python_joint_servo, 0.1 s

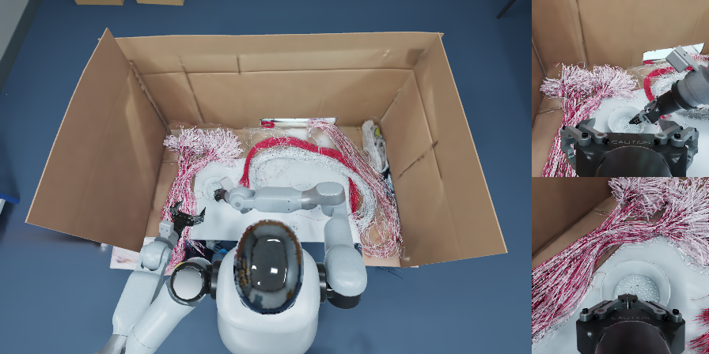R joints -2 86 -68 84 99 -20 41, 416 268 64, 35 50 -79, 64 -74 -19, 3. L joints 133 -52 -71 -137 -45 17 9, 305 319 229, 79 -22 -56, -28 -96 -1, 101. Camera -17 3 1393, 36 1 -93, 3 -100 0
right.servo_j([-0.040, 1.503, -1.190, 1.458, 1.726, -0.352, 0.720])
right.gripper.move(0.003)
left.servo_j([2.326, -0.908, -1.231, -2.390, -0.792, 0.291, 0.161])
left.gripper.move(0.101)

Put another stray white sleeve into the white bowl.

right.servo_j([-0.057, 1.576, -1.201, 1.339, 1.707, -0.342, 0.680])
right.gripper.move(0.000)
